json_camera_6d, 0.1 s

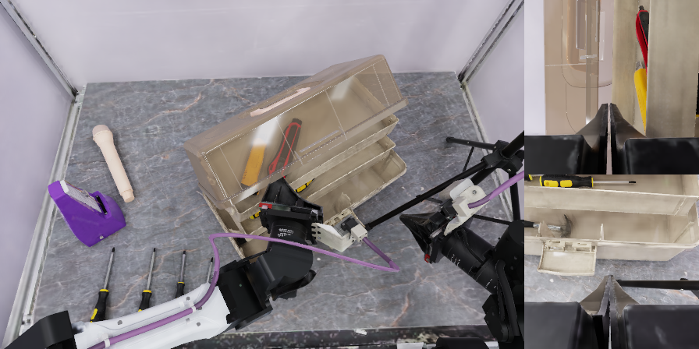R 261 78 658, -54 -54 64, 81 -53 24, 0. L 32 9 643, 23 -82 53, 14 56 81, 0. Camera 842, -1 -45 -89
{"right": {"position": [0.261, 0.078, 0.658], "rotation": [-0.211, -0.650, -0.730, 0.814, -0.530, 0.237], "gripper": 0.000}, "left": {"position": [0.032, 0.009, 0.643], "rotation": [0.963, 0.110, -0.246, 0.143, 0.565, 0.813], "gripper": 0.000}}

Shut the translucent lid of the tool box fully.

{"right": {"position": [0.265, 0.069, 0.650], "rotation": [-0.191, -0.660, -0.727, 0.833, -0.501, 0.236], "gripper": 0.000}, "left": {"position": [0.035, 0.010, 0.644], "rotation": [0.978, 0.149, -0.147, 0.055, 0.494, 0.867], "gripper": 0.000}}
